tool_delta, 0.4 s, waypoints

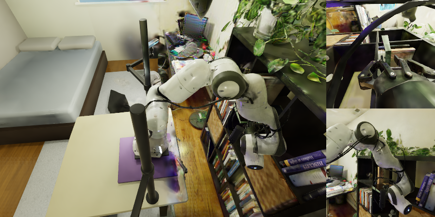R 536 761 658, 26 2 97, 5 -100 0, 45. Camera 1156, 0 72 69, 100 0 0

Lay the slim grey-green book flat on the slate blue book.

R496484501500501500499
